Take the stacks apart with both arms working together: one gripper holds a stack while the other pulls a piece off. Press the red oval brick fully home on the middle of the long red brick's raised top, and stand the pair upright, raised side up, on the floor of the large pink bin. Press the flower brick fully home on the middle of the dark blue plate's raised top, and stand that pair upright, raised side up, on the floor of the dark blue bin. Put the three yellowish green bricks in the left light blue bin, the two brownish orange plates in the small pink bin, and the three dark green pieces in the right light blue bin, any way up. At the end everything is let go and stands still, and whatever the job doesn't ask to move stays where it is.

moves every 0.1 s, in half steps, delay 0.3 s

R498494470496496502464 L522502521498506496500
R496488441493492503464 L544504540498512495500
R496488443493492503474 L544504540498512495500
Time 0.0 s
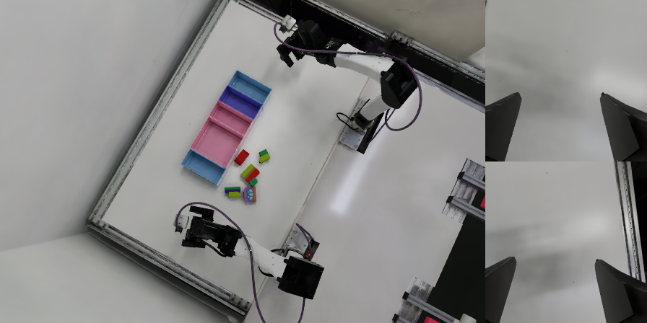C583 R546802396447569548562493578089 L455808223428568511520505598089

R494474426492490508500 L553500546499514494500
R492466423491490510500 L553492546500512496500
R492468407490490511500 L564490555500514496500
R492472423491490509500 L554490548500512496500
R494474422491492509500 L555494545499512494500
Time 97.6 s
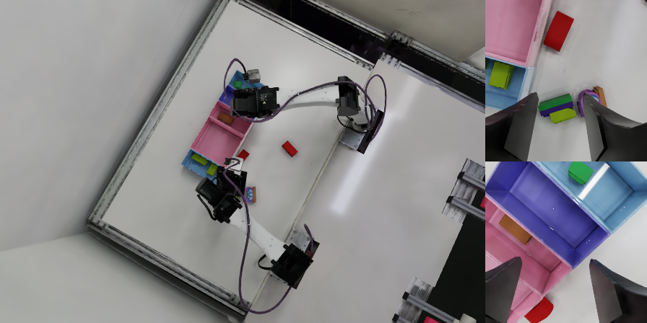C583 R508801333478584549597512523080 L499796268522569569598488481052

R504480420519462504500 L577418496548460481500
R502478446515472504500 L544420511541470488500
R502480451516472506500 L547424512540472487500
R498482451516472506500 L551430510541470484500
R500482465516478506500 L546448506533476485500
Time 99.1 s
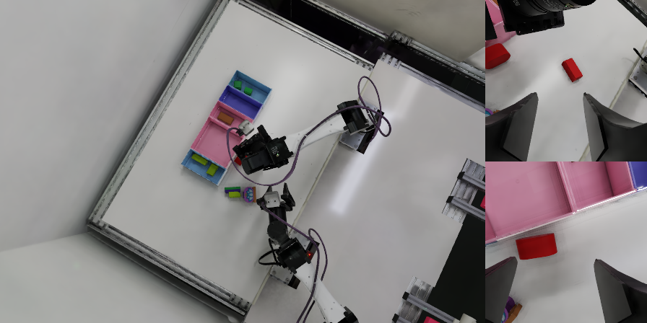C583 R508806297453576545574506567087 L533778261494525597592464515052

R496530482513486501500 L498458486526454480500
R495522489512490501500 L500462485527456482500
R496522491512490501500 L502462484525460482500
R500520496511492500500 L479468487520460487500
R502518499511494500500 L475466487520462487500
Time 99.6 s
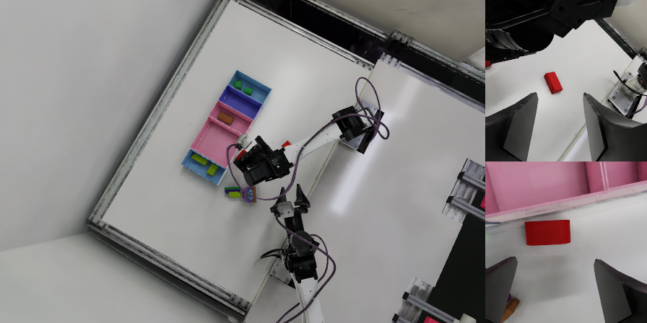C583 R508813289448574543566503575087 L545773259485511598587454519052

R503516501510494498500 L475464487521466488500
R503516503510494498500 L484462488523472488500
R503516501510494498500 L492458488525476487500
R503518501510494498500 L491458489525476487500
R504518500510494498500 L492458488524476485500
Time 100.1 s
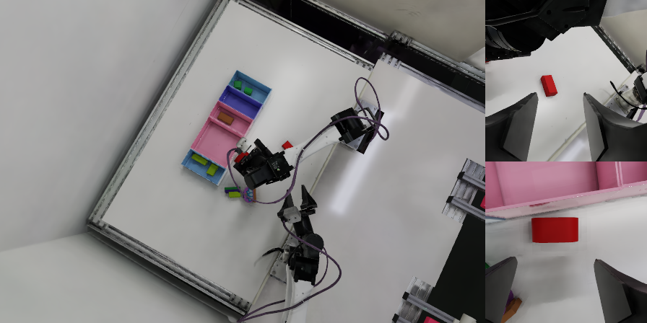C583 R507815287446573542563502577087 L547772257473509596582450527052

R503516503510496498500 L487460490522478486500
R504514505510496498500 L482464493518480487500
R503512507510498498500 L478470495517482488500
R504510509510498498500 L483474497515486489500
R503508507510498498500 L488476497513490490500
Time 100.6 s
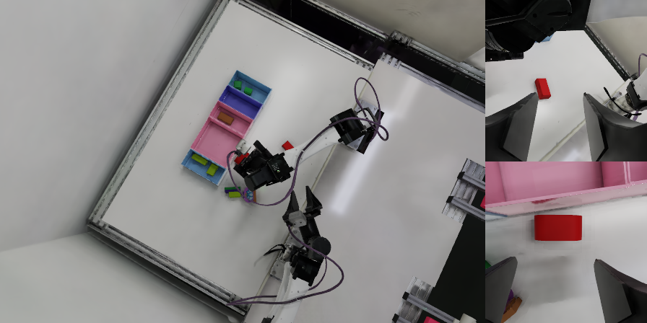C583 R507816285446573541562502578087 L549770256469505595580447529052

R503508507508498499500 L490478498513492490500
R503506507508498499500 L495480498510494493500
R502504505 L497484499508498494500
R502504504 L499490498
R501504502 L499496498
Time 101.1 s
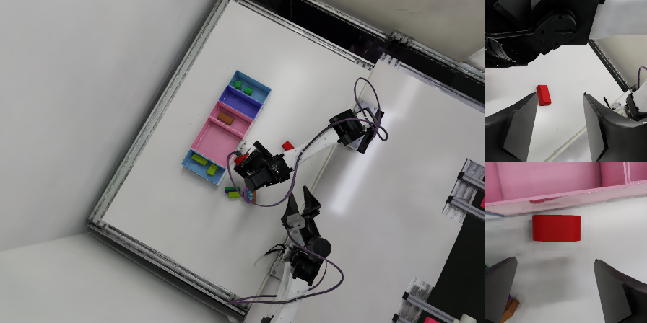C583 R507816286446573542562500579087 L546768256463502593577444532052

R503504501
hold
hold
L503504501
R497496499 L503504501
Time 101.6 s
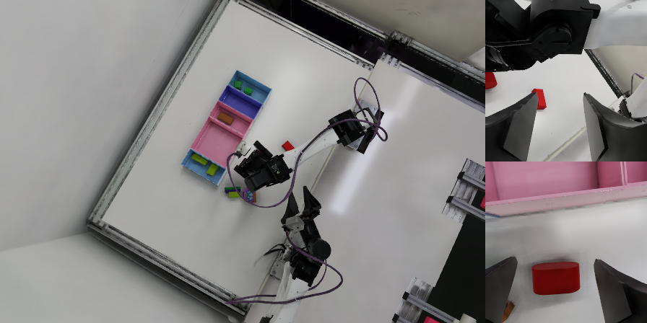C583 R508817287446572544561497579087 L546766255462499593575441530052

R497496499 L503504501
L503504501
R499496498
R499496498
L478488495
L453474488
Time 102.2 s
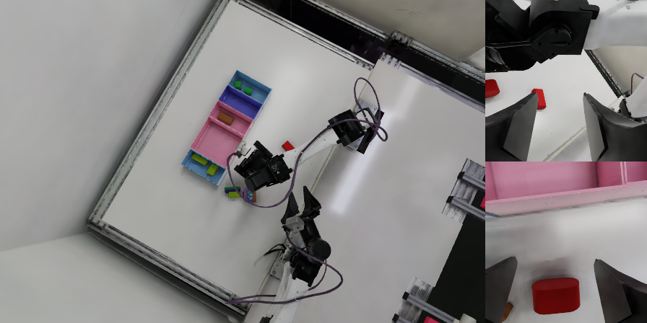C583 R508817287446572544561497579087 L546766255463500593575441530052

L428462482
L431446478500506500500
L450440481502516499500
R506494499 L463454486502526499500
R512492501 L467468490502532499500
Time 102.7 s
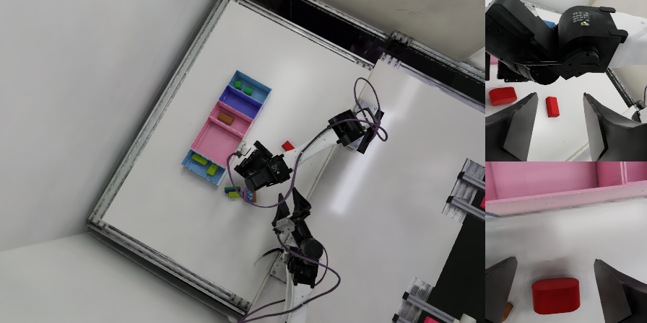C583 R508817287446572544561497579087 L532765253452501588571442539052

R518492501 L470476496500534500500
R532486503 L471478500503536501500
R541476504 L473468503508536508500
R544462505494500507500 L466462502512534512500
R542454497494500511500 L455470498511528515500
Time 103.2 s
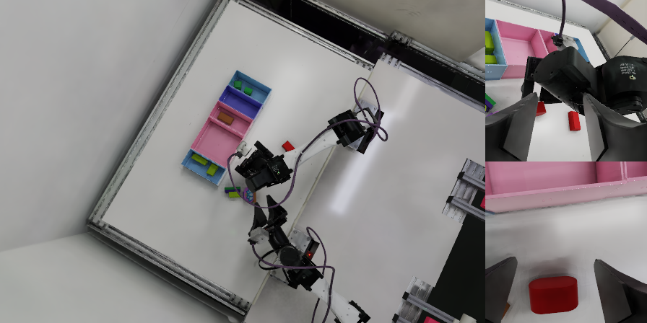C583 R510820287448572545560494580087 L514765246449507586566440544052

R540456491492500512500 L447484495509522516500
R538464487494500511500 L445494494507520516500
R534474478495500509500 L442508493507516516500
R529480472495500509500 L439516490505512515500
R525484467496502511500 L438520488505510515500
